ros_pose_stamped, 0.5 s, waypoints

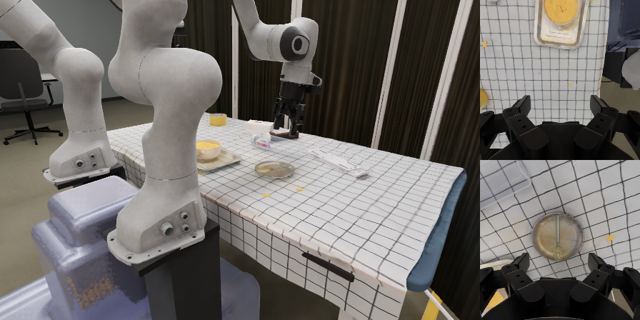R 437 -242 142, -16 6 -99, -36 -93 0, 85. L 334 255 309, 0 1 -100, -100 0 0, 85. Camera -303 -744 397, 67 64 -38, 69 -73 0
right_pose: {position: {x: 0.4367, y: -0.2419, z: 0.1423}, orientation: {x: -0.980, y: 0.182, z: 0.084, w: 0.014}}
right_gripper: {position: 0.0850}
left_pose: {position: {x: 0.3344, y: 0.2548, z: 0.3094}, orientation: {x: -0.709, y: 0.706, z: 0.004, w: 0.002}}
left_gripper: {position: 0.0849}

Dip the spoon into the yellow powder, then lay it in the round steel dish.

right_pose: {position: {x: 0.4397, y: -0.2396, z: 0.1429}, orientation: {x: -0.980, y: 0.182, z: 0.084, w: 0.013}}
